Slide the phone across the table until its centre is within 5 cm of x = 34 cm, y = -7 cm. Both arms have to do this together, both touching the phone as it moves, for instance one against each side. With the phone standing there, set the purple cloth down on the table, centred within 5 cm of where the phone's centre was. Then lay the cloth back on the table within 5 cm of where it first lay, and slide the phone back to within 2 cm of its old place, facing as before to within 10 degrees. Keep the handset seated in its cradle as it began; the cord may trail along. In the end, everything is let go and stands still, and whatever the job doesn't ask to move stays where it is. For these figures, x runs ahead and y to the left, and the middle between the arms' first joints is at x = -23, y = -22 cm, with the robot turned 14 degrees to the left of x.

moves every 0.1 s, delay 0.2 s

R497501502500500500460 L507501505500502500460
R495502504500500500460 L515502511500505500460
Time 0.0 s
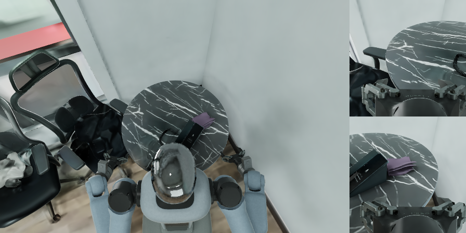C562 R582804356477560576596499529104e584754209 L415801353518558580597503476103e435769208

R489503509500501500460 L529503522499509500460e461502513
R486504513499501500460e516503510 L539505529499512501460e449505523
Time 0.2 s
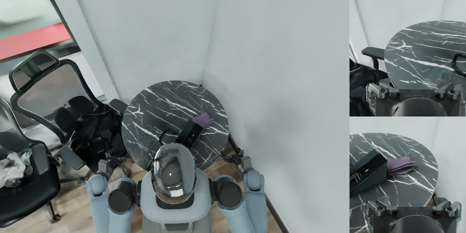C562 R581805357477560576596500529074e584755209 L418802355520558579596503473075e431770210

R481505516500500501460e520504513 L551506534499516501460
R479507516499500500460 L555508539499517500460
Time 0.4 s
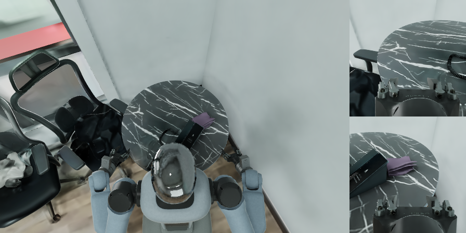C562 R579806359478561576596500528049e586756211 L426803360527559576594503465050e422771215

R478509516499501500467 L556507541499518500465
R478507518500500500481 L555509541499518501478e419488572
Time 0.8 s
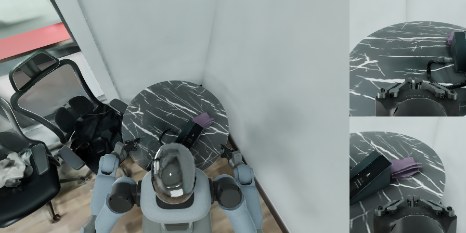C562 R569810367479562576596500526000e591763219 L453806378547561564579502439000e394774243

R480512515 L555511539498517501500e473497589
R480512515499501500500 L552512540499517502500e490501588
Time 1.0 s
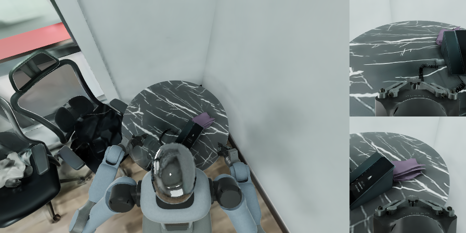C562 R565812370480562576597500526000e593766223 L465808386555561557571501429000e386774261

R482514515 L552514541499517502500
R481514515499501501500e511512523 L554515540499517501500
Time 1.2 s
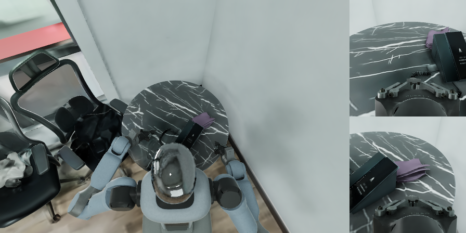C562 R563814372481562576597500525000e593769225 L473810392560562551564502423000e385774274

R483517514e515509524 L554516539499516501500
R483518513499500500500 L553520537498516501500
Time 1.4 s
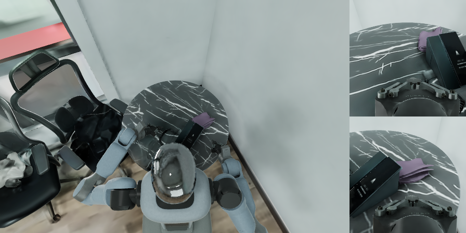C562 R559817375481563576597501524000e594772230 L486813399566563542553502415000e389776290

R486518511 L548523530498515501500e531495563
R489517509499501500500e505507516 L539526526498513502500e530492552
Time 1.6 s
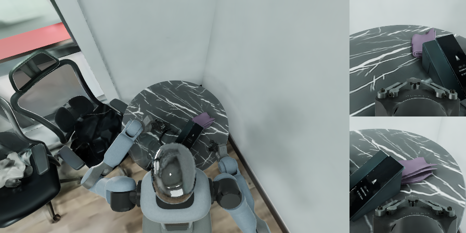C562 R555820378481563575597501524000e596774234 L498816406571563533541501409000e395777304

R493514506e512501514 L525525514499509502500
R494510504 L514520506499505501500
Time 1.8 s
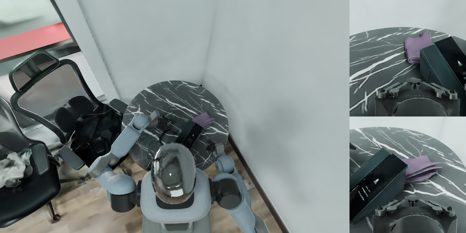C562 R553825380482563575597501523000e597776238 L509822411573564524530500405000e403776317

R498505502 L504513501
L502503501
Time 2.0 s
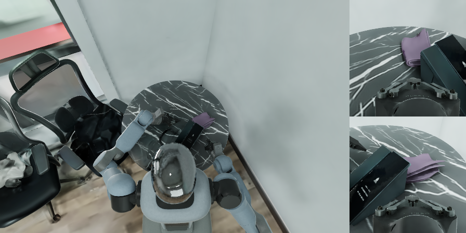C562 R552826381482564575597501523000e598776239 L511826412574564521528500404000e405776319

hold
hold
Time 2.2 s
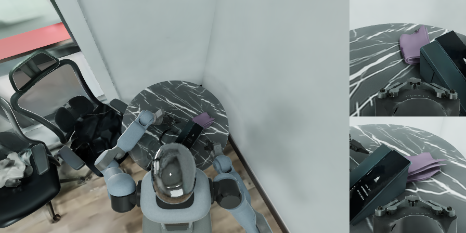C562 R552826381482564575597501523000e598776239 L511826412574565521527499404000e406776320

hold
R494508506 L508507495
R487515511 L515515489
R483519516 L518520486
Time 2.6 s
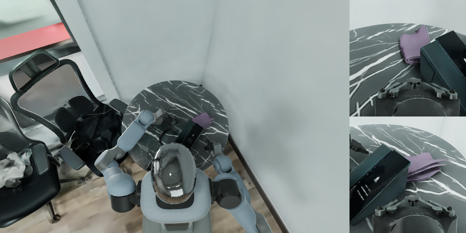C562 R550828382482563575597501523000e597778241 L512828411573565521528500404000e407777319

R483520519e502513529 L514519489
R487511513e510505524 L511510491
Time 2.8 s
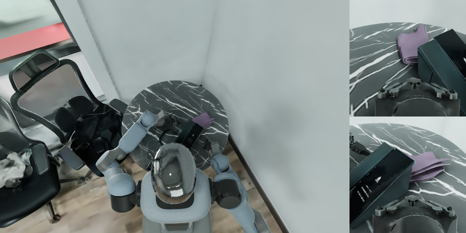C562 R548831385482564575597501523000e596780245 L515831409574565521527500404000e408778319

R491503505 L510504490
R492498502 L511499490
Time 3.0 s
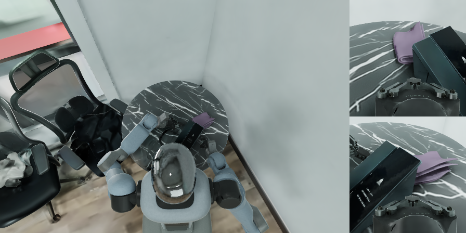C562 R545834388482564575597501523000e597782249 L518833407573565521528500404000e409780318

R493497501 L510498490
R494496501e513496511 L509499491
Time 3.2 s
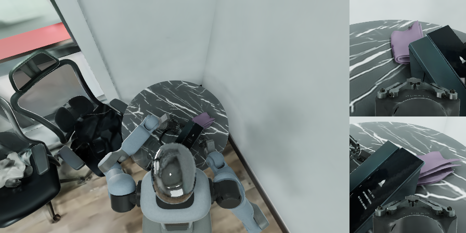C562 R543833388482564575597501523000e596783250 L520833406573565521527500404000e410780317

R494495501e518493514 L509498491
R494492502 L510495491
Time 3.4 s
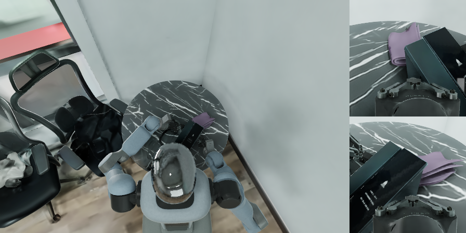C562 R542833389482564575598501522000e599782253 L521832405573565521528500404000e410781317

R492489502 L513491489e498498501
R488487505e508499514 L508489492e495495503
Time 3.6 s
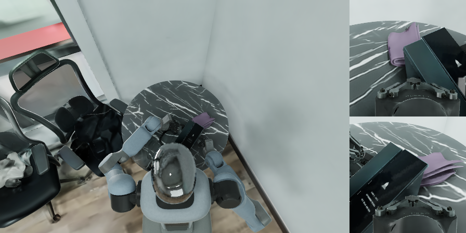C562 R542833389483564575598500522000e600781254 L521832405572566522529500404000e410781316

R483486507e510499519 L502488494500503498500
R475488512502499502500 L494491500500503498500
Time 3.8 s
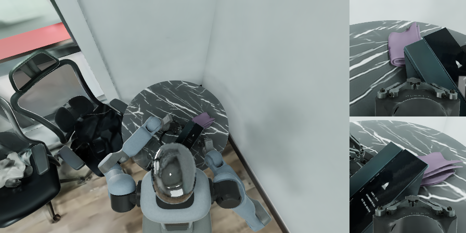C562 R542832389484565574598499521000e602781257 L520831405571566523530501405000e408780317

R468491514 L488494504499503498500
R463493519501498503500e490514532 L484496510499502498500
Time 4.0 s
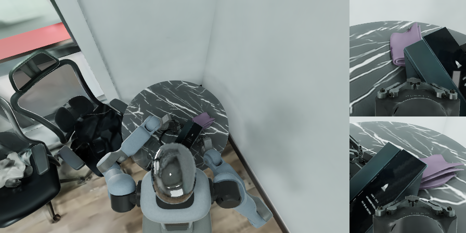C562 R538831391485565575598499521000e600784261 L516830407571566523529501404000e406778318

R461494522501498503500e492512539 L482496514499502497500
R463493526502498502500 L483496517499502497500
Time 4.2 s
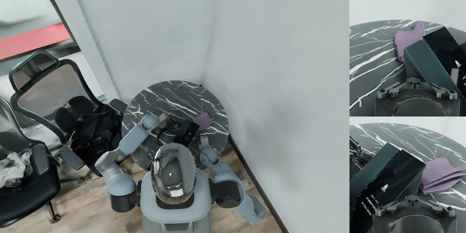C562 R533831395485565574598499521000e599786267 L511830411572566523529502404000e404776319

R462494527501499502500 L483497519
R465494529 L485497521499502498500
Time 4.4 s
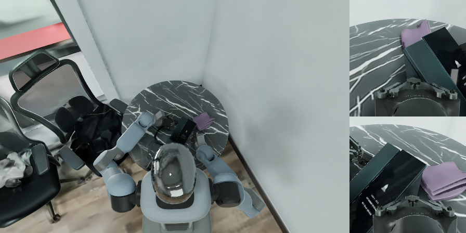C562 R528830399484565575598499521000e596788272 L506830414572566523529501404000e404775320

R466493531501498503500e489505544 L486497523499502498500
R469494534501498503500e493500547 L490497526499502498500
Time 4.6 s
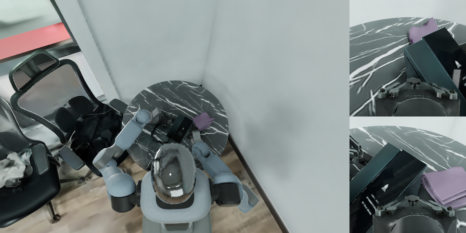C562 R522830404485565575598499521000e592791279 L500830420572566523529501404000e404773323

R472494536 L492497528499502498500
R474494534 L494498526499502498500
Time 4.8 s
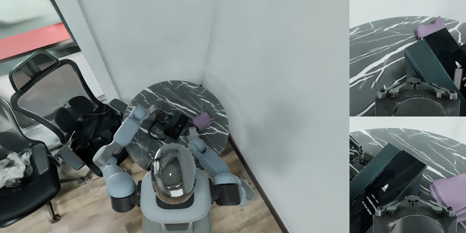C562 R518830411484565574598499522000e589792287 L496830427572566523529501404000e405770327

R475494531 L496499524499502499500
R480495523e499492534 L501499516
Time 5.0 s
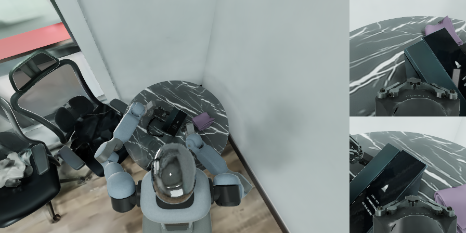C562 R514830418484565575598499521000e586792294 L492830433572565523529501404000e408768331

R483494516e507488531 L505499510499502498500
R489496509 L510501501499503498500
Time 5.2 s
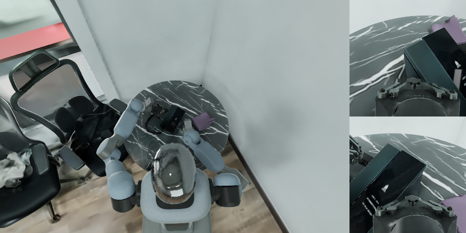C562 R511830423484565574598500521000e584791300 L489830439572566523530502405000e410766335

R491497504 L512502495499503498500
R492500501e510491512 L511503494499503498500
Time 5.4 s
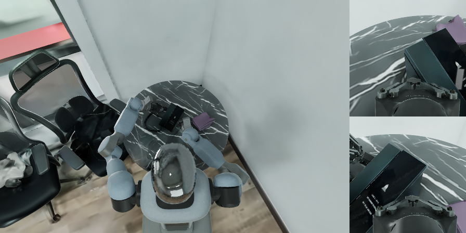C562 R511831425484565574598499521000e586790304 L489830441572565523529501404000e412765337

R493500500e514488515 L510504494499502499500
R497501500 L505504497
